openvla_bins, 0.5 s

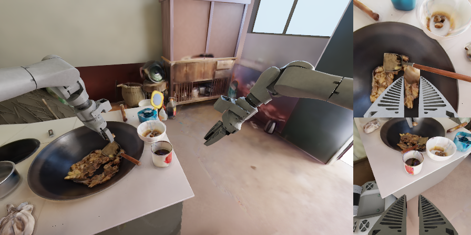R 139 103 643, -54 66 53, 16 -54 83, 30. L -357 110 744, 6 67 74, 88 31 -36, 36. Base. Camera 621, 2 -84 -55

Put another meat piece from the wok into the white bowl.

128 128 128 128 128 128 69 219 83 182 157 155 117 73 128 128 128
